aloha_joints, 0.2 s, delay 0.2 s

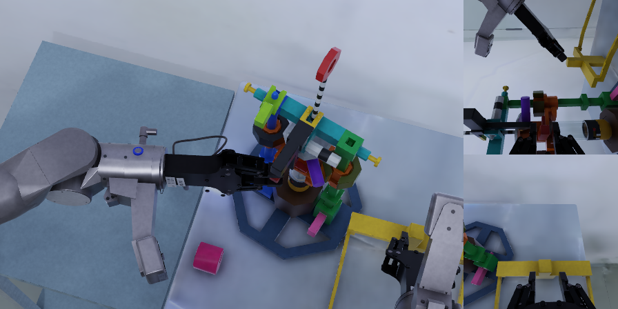R joints 49 59 -69 -131 104 19 -75, 438 -179 119, 74 1 -68, 1 -100 0, 32. L joints -52 49 77 -83 39 -38 25, 459 22 168, 23 -97 0, -1 -1 -100, 21. Camera 104 -29 1031, 39 12 -91, 29 -96 0
[-0.909, 0.856, 1.343, -1.457, 0.685, -0.666, 0.436, 0.29, 0.856, 1.030, -1.206, -2.289, 1.809, 0.324, -1.311, 0.45]

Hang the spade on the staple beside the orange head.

[-0.894, 0.965, 1.341, -1.485, 0.687, -0.682, 0.478, 0.29, 0.734, 1.057, -1.318, -2.323, 1.422, 0.142, -1.256, 0.46]
